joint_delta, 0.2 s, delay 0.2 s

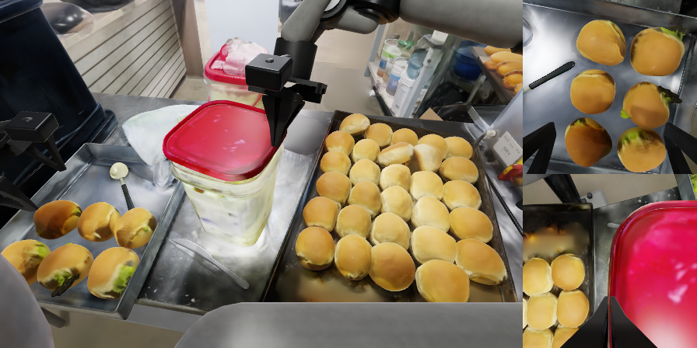R joints -75 36 -57 -105 19 -6 -98, 380 39 255, -42 18 -89, 40 92 0, 2. L joints -79 94 -81 -89 23 -19 -76, 353 425 181, 0 -34 -94, -100 -4 1, 87. Torso joints 710. Base. Camera 65 61 500, 70 0 -71, 0 -100 0

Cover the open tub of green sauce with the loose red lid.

R476492462524512475519498 L500500500500500500500501 B500500500
